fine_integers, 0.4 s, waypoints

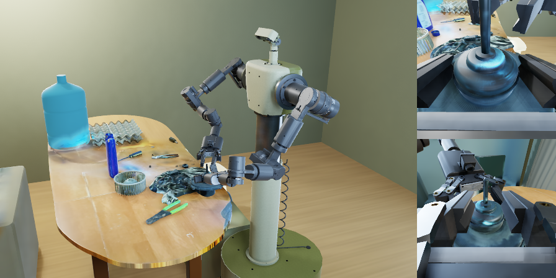R 407 183 174, 46 86 -21, 88 -47 1, 35. L 421 210 128, 0 -93 -36, -100 0 0, 73. Camera 944 1678 871, -32 -88 -34, -94 34 0
40664,18320,17415,-17485,-10561,-14225,3494,42107,21039,12760,14745,-14682,10108,7261

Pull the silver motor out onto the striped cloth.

41390,20165,16909,-17458,-10581,-14216,1923,42102,21051,12735,14750,-14686,10097,3208
